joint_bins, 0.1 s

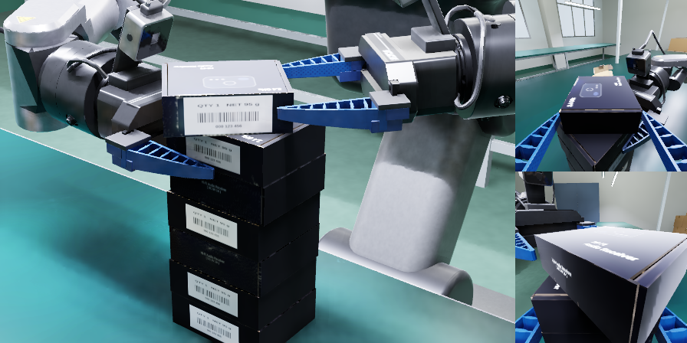R joints -36 -40 34 -83 46 -57 -3, 373 40 177, -1 100 -7, 100 1 0, 92. L joints 7 62 -24 -141 -14 6 33, 347 72 235, 69 -72 -7, -72 -69 0, 100. Camera 885 463 465, -72 -56 -42, -62 79 1

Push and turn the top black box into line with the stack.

128 128 128 128 128 128 128 210 125 128 126 128 128 130 128 255
